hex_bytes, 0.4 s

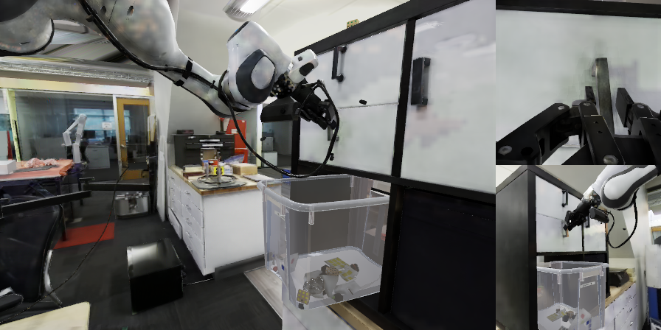R 226 -13 679, 73 56 39, -47 0 88, 27. Camera 504, 0 15 99, 100 -1 0

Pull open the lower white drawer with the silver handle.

80D8018007FF80B800FFF
